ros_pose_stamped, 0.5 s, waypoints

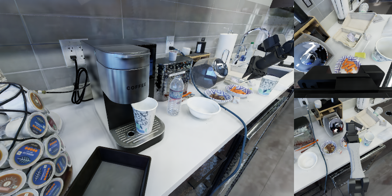R 543 -262 123, 62 -45 -65, -74 -62 -27, 27. Camera 279 623 380, 72 -49 -49, -56 -83 2
pose: {position: {x: 0.5429, y: -0.2625, z: 0.1228}, orientation: {x: 0.798, y: -0.434, z: 0.415, w: 0.054}}
gripper: {position: 0.0272}

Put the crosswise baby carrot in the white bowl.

pose: {position: {x: 0.5417, y: -0.2666, z: 0.0987}, orientation: {x: 0.802, y: -0.447, z: 0.392, w: 0.059}}
gripper: {position: 0.0270}
